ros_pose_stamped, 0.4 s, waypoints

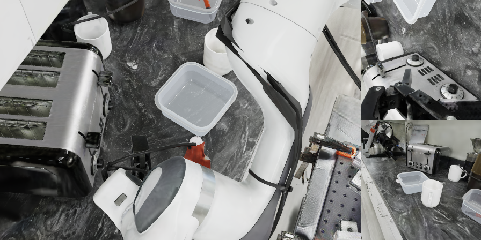R 517 173 119, 44 -67 -60, -24 56 -79, 89. Camera 288 520 963, 19 -47 -86, -92 -38 0
pose: {position: {x: 0.5169, y: 0.1733, z: 0.1193}, orientation: {x: -0.212, y: 0.869, z: -0.420, w: 0.153}}
gripper: {position: 0.0886}

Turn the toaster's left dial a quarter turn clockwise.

pose: {position: {x: 0.5304, y: 0.1866, z: 0.1246}, orientation: {x: -0.194, y: 0.878, z: -0.397, w: 0.181}}
